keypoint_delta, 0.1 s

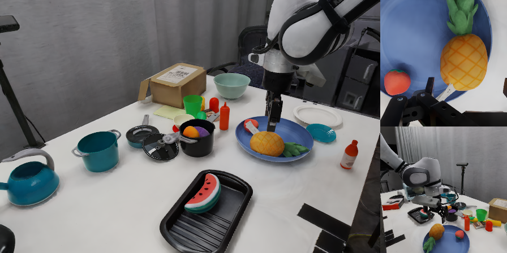R 228 380 623, 0 100 0, -20 0 -98, 88. Camera 500, -1 53 85, 100 2 0

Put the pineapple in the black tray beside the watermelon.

R497542501503500505497499497
